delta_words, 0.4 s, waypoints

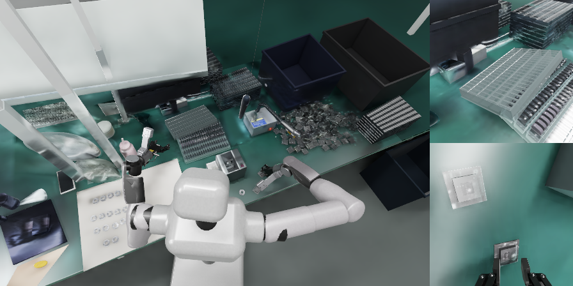R 297 1265 548, -27 91 31, -61 -41 68, 26. L -286 1146 669, 31 56 77, 93 -2 -36, 70. Camera 1298, 1 86 51, 100 -1 0

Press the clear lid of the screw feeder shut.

R right 2 up 19 near 2 tipnear 2 cw 2 tipright 2 open 40
